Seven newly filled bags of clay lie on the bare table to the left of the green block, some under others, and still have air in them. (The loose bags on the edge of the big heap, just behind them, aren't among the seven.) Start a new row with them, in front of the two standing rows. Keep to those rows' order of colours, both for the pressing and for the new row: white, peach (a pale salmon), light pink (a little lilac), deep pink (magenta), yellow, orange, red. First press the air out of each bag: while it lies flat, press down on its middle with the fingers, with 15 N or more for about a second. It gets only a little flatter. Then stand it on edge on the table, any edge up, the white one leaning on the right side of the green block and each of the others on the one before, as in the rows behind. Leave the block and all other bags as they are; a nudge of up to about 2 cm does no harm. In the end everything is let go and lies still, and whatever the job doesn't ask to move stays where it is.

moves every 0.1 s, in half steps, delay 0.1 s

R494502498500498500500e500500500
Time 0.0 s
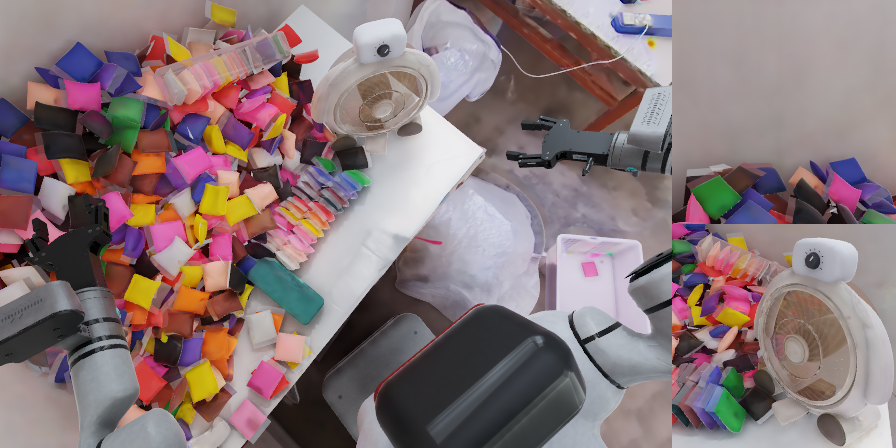C575 R579660331428557539550503587064e618641259 L407627287451525583586503550064e464648190

R477506494500490503500e497502500
R453512485501482508500e494504501
R429518476503474513500e488508498
R410522466503468518500e486510499
R397522458502464522500e483512499
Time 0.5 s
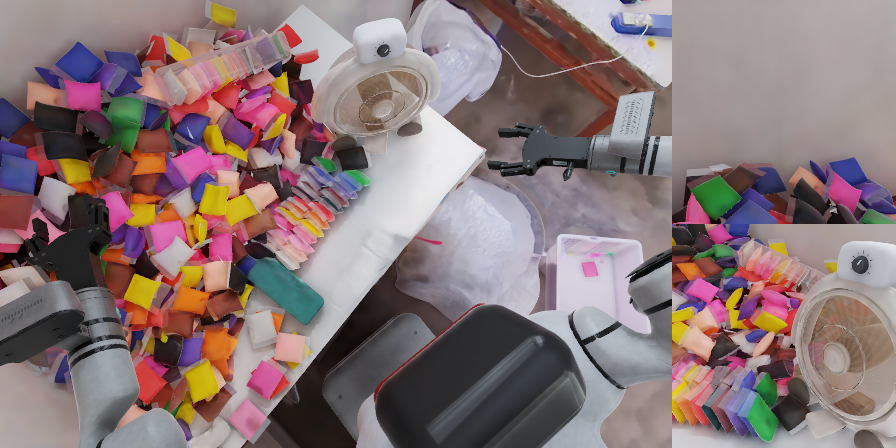C575 R565664326418551526532504595064e616642259 L407627287451525583586503550064e464648190

R391522448503464525500e482512501
R385520438503464528500e481512498
R384520430503466531500e478512498
R388518425502468530500e477514500
R393518419500470528500e477512500
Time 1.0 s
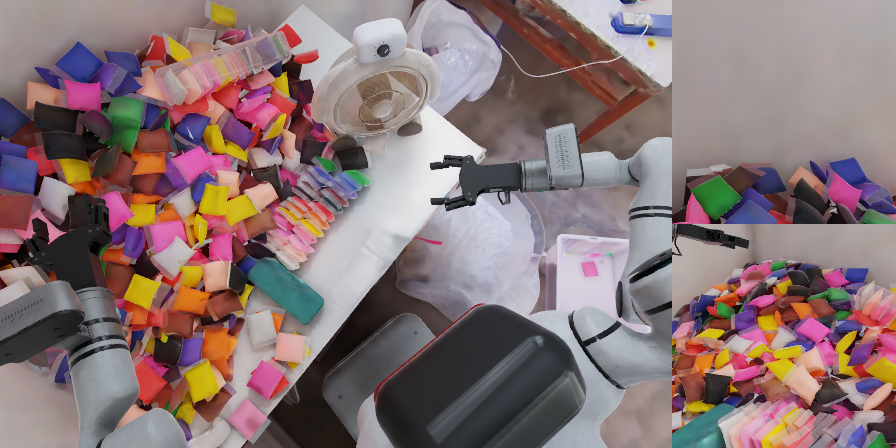C575 R536671309404529498499504600064e612645259 L407627287451525583586503550064e464648190

R402518418500474528500e479512501
R412518419498480524500e478510498
R422518419496482520500e480510496
R433516423498484519500e483508499
R444516429499488514500e484508500
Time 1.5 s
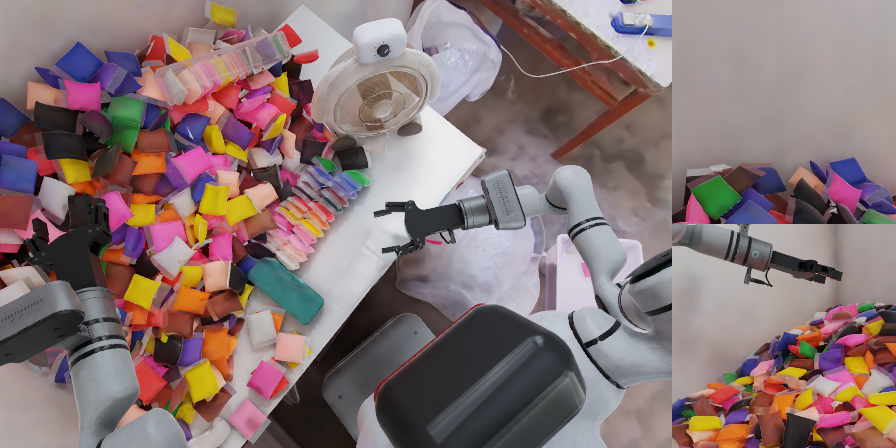C575 R515676287403509478478501598064e607648259 L407627287451525583586503550064e464648190

R457514442497490510500e487506497
R470510458498494506500e488504498
R482504475499496504500e494502498
R492500491e498502499
hold
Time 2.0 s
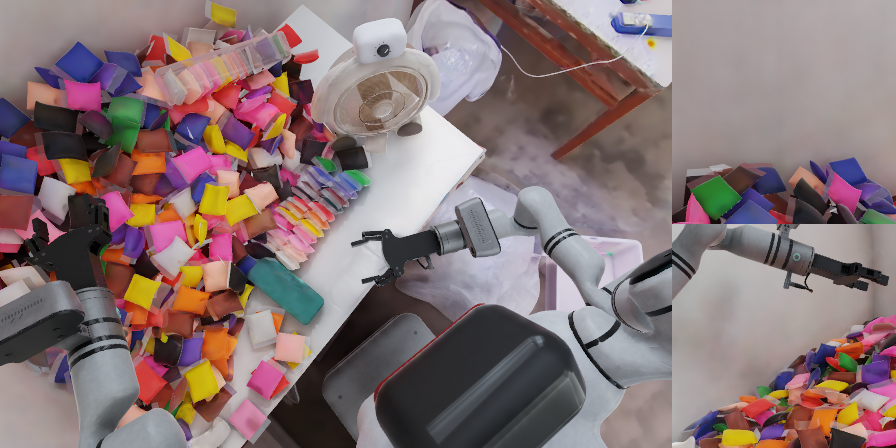C575 R508678278404504473473500596064e605649258 L407627287451525583586503550064e463648190

hold
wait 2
L517510511498504496500e496498502
L561536539493518484500e484492507
L625574565481534467500e466482516
L680610563467544455500e454472525
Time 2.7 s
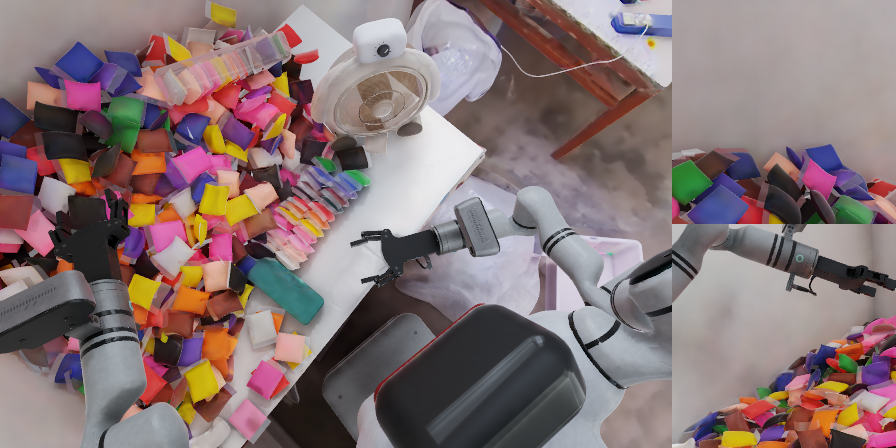C575 R508678278404503473473500596064e605649259 L419635294464535586591494540064e460645192

L712640530448548453500e446462531
L709660470428546455500e441452538
L679664402415536465500e439444541
L627648345405524480500e445440540
L566618309403514493500e450436540
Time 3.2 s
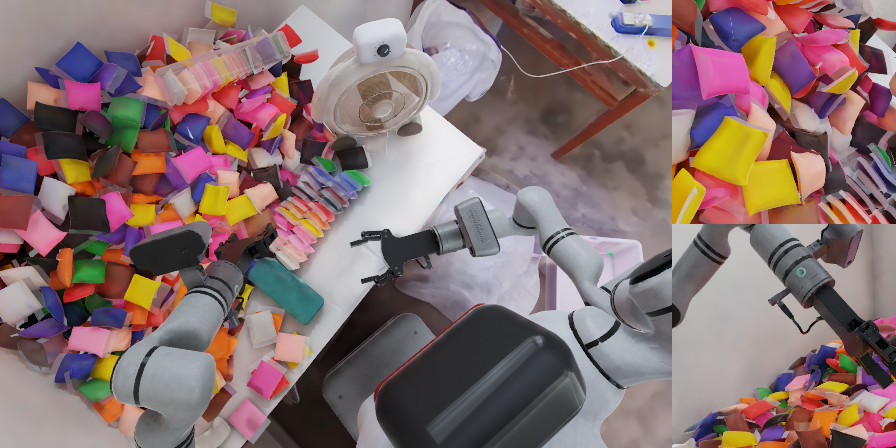C575 R508678278404503473473500596064e605649259 L465672285510583555595475520064e448636199

L512574304410504507500e457436537
L477538322423498515500e468444531
L463510365444498519500e478456524
L470498419466498514500e487472516
L487496469488500506500e495488506
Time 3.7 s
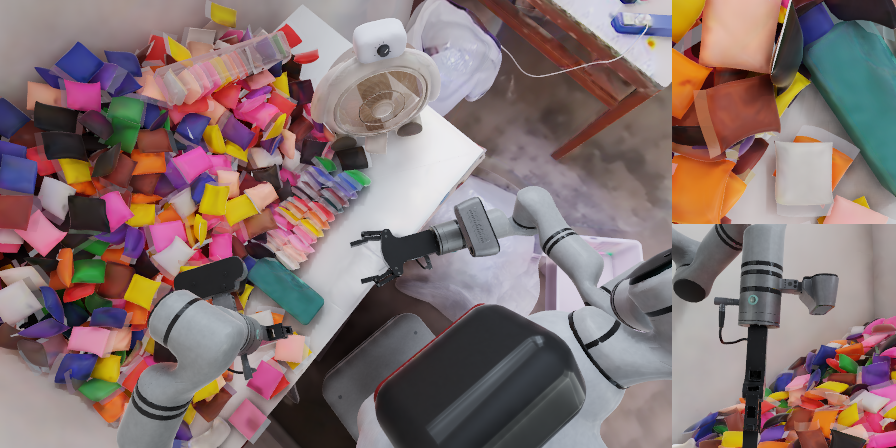C575 R508678278404503473473500596064e605649259 L467686243505600492595498530064e440624206

L497498495
hold
hold
hold
L497506503499500502460
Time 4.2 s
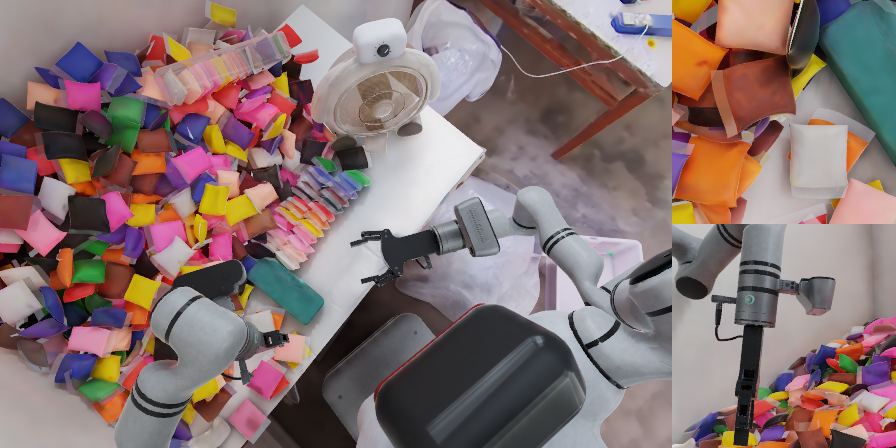C575 R508678278404503473473500596064e605649259 L466686241504599489596500529064e439622207

L495514506499500502460
L494522513500500500460e492486501
L493528518501500498465e492484501
L488530518500500500477
L492532517500502500492
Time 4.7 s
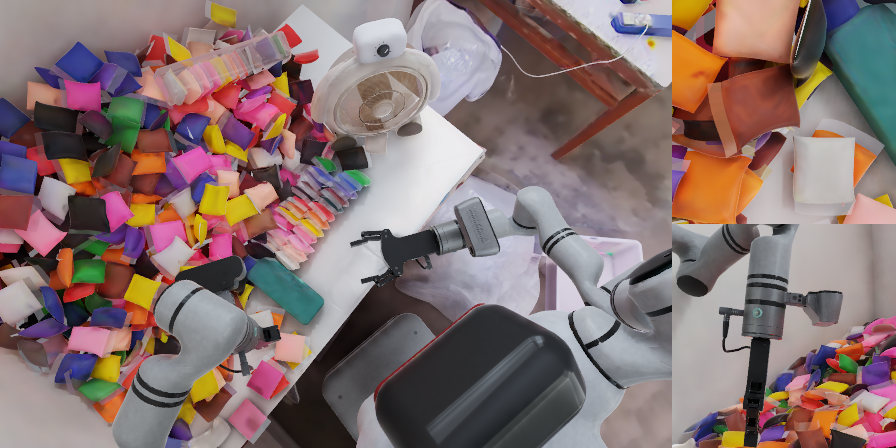C575 R508678278404503473473500596064e605649259 L464691244503599488595500530000e439621207

L496534515
L496534515
L496536512
L497536510
L498532506
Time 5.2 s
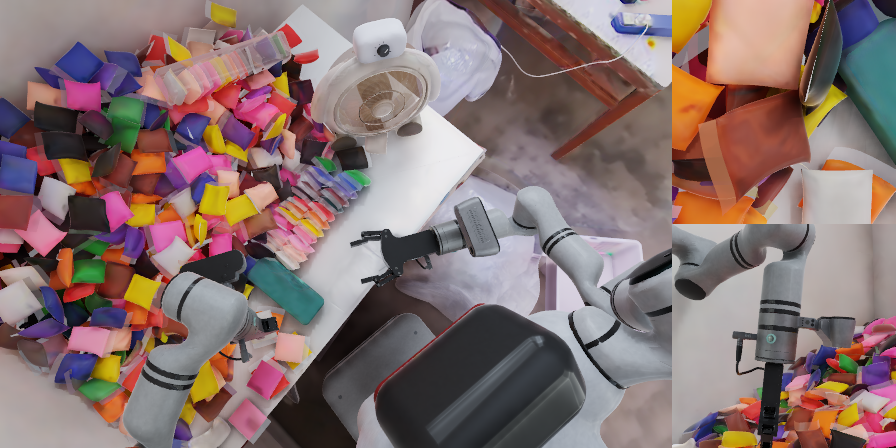C575 R508678278404503473473500596064e605649259 L462700247503599488596500529000e440623208

L499528504
L500522503
L500520503
L500516503
L502514501
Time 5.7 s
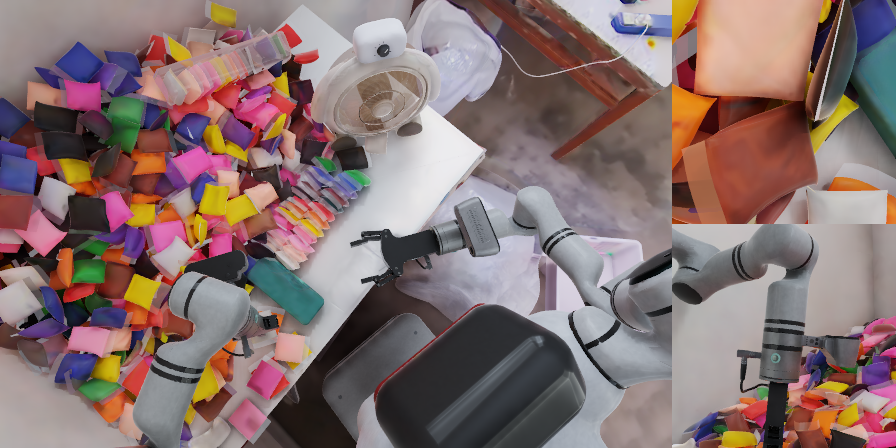C575 R508678278404503473473500596064e605649259 L461705248503599488596500529000e442625208

L502512501
L502512501
L502510501
L502510501
L502508501
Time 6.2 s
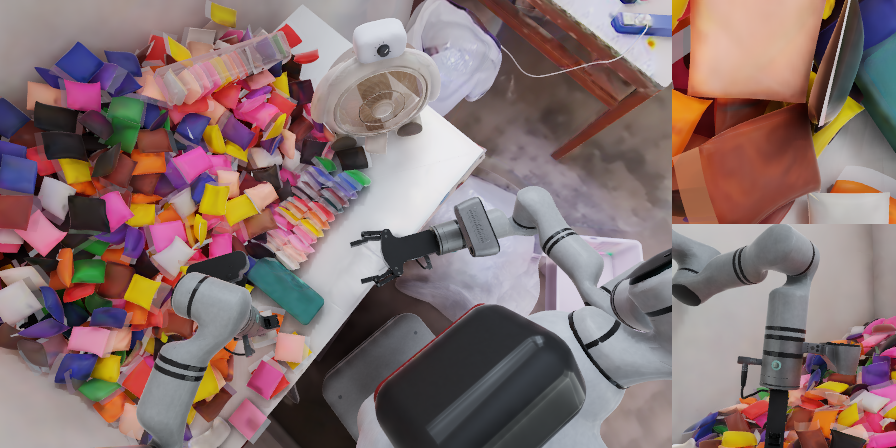C575 R508678278404503473473500596064e605649259 L461707248503599488596500529000e442626208

L502508501
L502508501
L502510501
L502508501
L502506501
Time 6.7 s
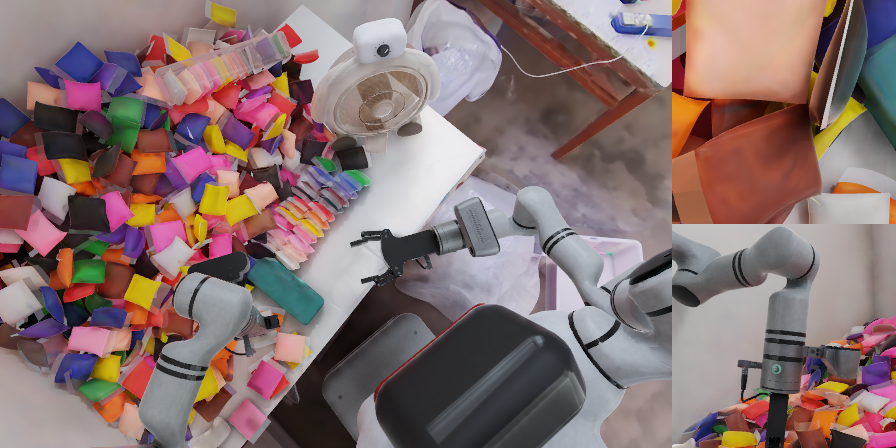C575 R508678278404503473473500596064e605649259 L461708248503599488596500529000e442626208

L502504501
L502504501
L502504501
L502504501
L502504501
L502504501
L502504501
L502504501
L502504501
L502504501
L502504501
L502504501
L502504501
L500488500500502500540
L500472500500502500540
L498474499500500500540
L494482501500500500538
L496492502500500500523
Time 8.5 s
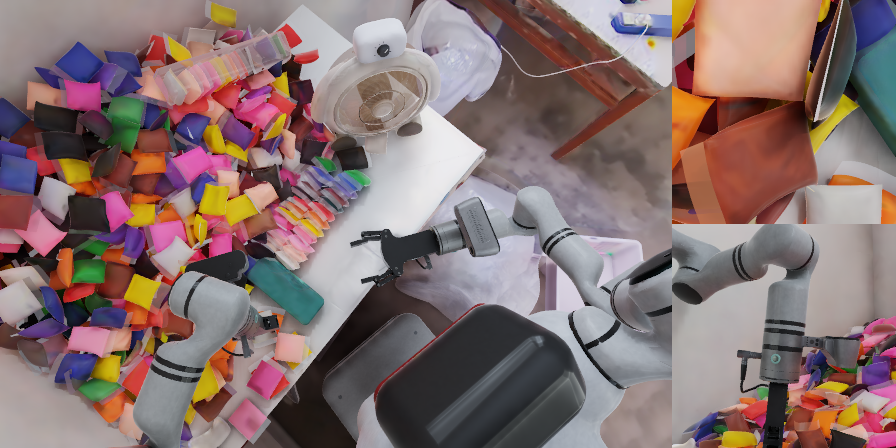C575 R508678278404503473473500596064e605649259 L461704248504599488596500528049e442625208

L495496503500500500512
L499500502
L499500502
L500504500
L500508500
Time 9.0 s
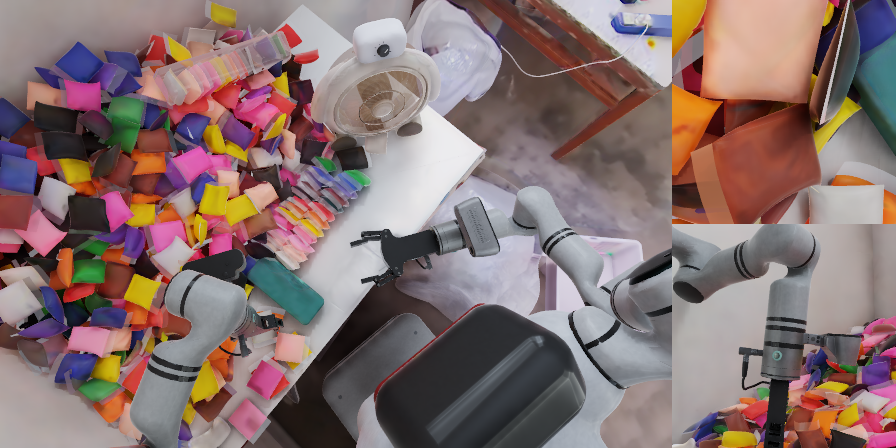C575 R508678278404503473473500596064e605649259 L461704248504599488596500528061e441625208

L501514498
L503518497
L503518497
L503516497
L501510498500500500467
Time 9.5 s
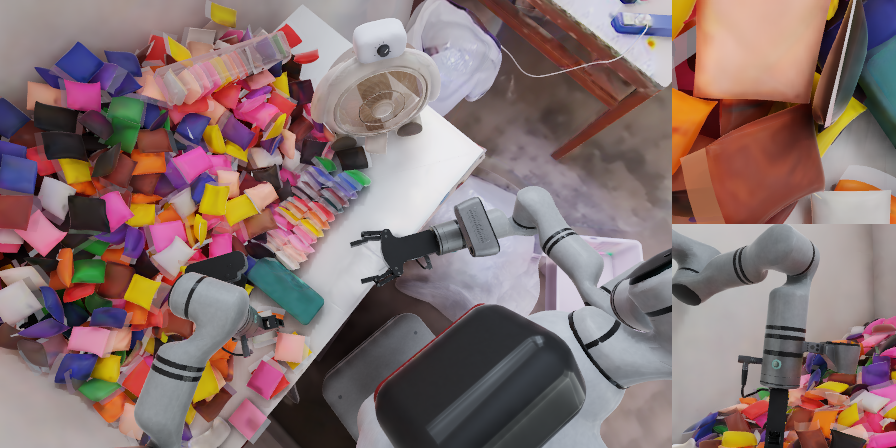C575 R508678278404503473473500596064e605649259 L461707248503599488596500528061e442626208

L501504498500500500467
L500502500500500500477
L501502498500500500481
L501502498500500500481
L500500500500500500481
L502482501
L502462501
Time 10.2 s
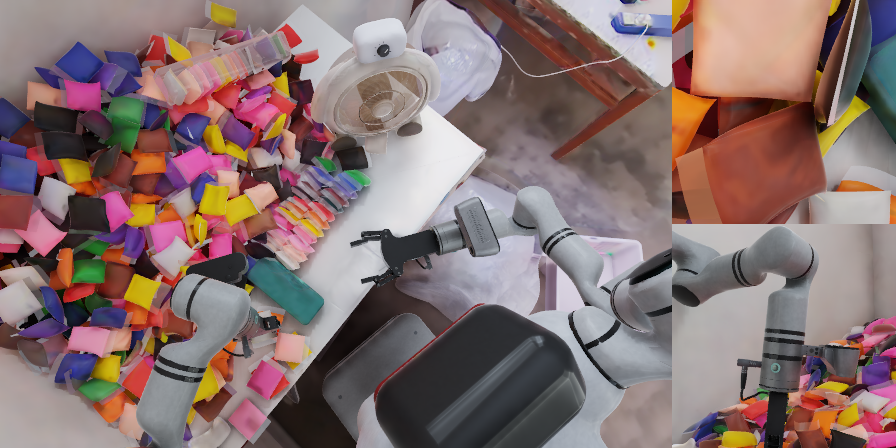C575 R508678278404503473473500596064e605649259 L461707247503599488596500529047e442625208

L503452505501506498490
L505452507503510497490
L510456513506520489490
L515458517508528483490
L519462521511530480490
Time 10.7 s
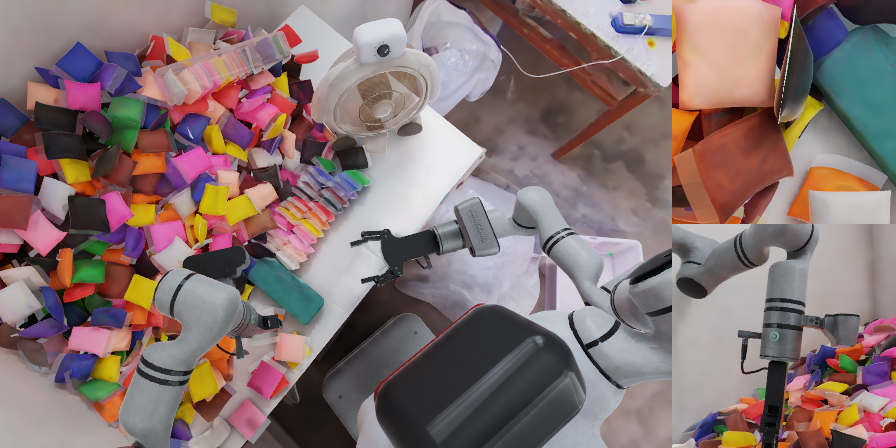C575 R508678278404503473473500596064e605649259 L464696249510599490599492515047e439621208

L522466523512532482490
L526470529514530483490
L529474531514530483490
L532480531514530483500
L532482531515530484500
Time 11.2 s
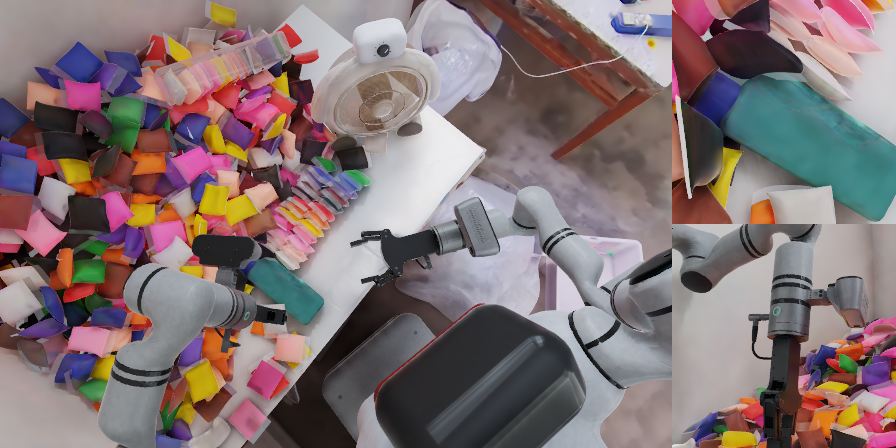C575 R508678278404503473473500596064e605649259 L471689256524597497596476484028e438619209

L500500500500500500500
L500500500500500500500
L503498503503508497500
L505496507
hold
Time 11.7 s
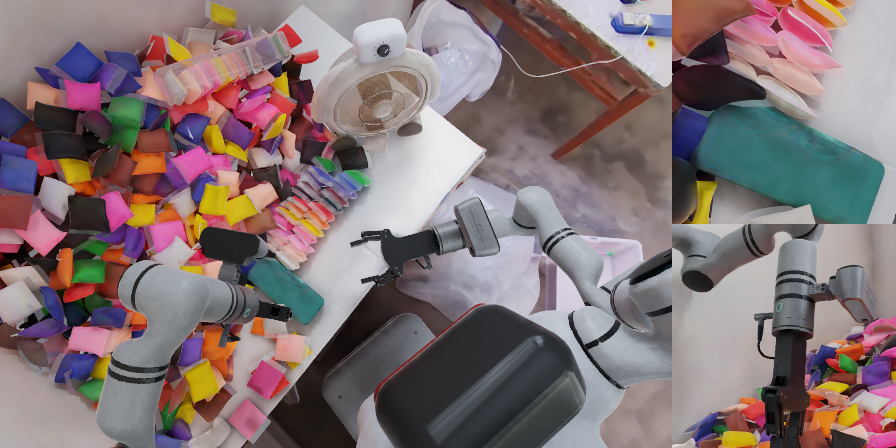C575 R508678278404503473473500596064e605649259 L473688257526596498594474478028e438619209

hold
hold
L492500491499498502536
L485504477499494502536
L479506468497492500525
L478506467494490501507
